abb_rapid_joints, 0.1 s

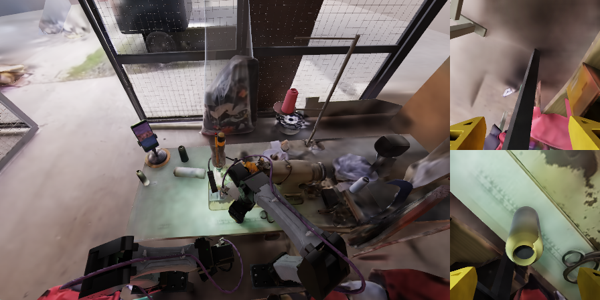R joints 29 80 68 -71 -3 -19, 219 -101 490, 9 11 -99, 75 -66 0, 70. L joints -79 80 36 -50 -7 -20, 54 62 352, 11 9 -99, -85 -50 -14, 60. Camera -59 -34 1196, 64 -1 -77, -3 -100 -2
T_ROB_R: MoveAbsJ [28.7,79.6,68.2,-71.1,-2.6,-19.5], vmax, fine, tool0;
T_ROB_R: g_MoveTo 70.1;
T_ROB_L: MoveAbsJ [-78.9,80.2,36.1,-49.8,-7.1,-19.7], vmax, fine, tool0;
T_ROB_L: g_MoveTo 59.5;

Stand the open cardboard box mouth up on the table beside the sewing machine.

T_ROB_R: MoveAbsJ [28.9,80.0,68.0,-72.0,-2.5,-20.3], vmax, fine, tool0;
T_ROB_R: g_MoveTo 69.8;
T_ROB_L: MoveAbsJ [-87.5,88.4,35.0,-42.1,-4.8,-24.8], vmax, fine, tool0;
T_ROB_L: g_MoveTo 59.6;
